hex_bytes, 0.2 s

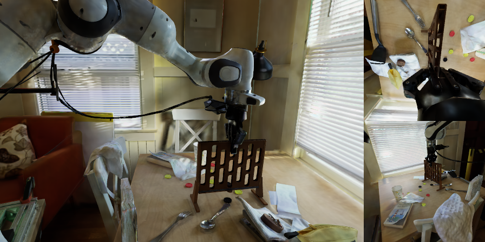R 187 275 734, -2 100 0, -19 0 98, 15. Camera 494, 0 23 97, 100 -1 0

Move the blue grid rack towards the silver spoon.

800800800800800800FF2
